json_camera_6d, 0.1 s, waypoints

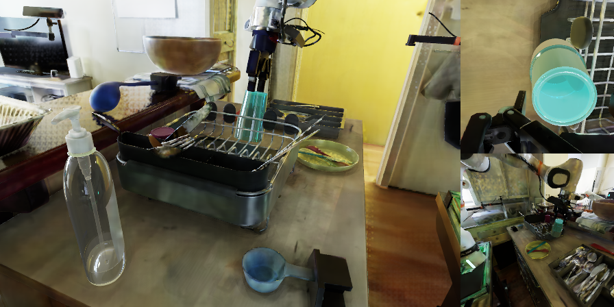R 73 -175 812, -14 96 23, -37 16 -91, 84. Camera 373, 3 -90 -44
{"arm": {"position": [0.073, -0.175, 0.812], "rotation": [0.918, 0.215, -0.333, -0.370, 0.163, -0.915], "gripper": 0.084}}

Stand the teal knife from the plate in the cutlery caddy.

{"arm": {"position": [0.134, -0.205, 0.786], "rotation": [0.932, 0.182, -0.313, -0.353, 0.268, -0.896], "gripper": 0.084}}
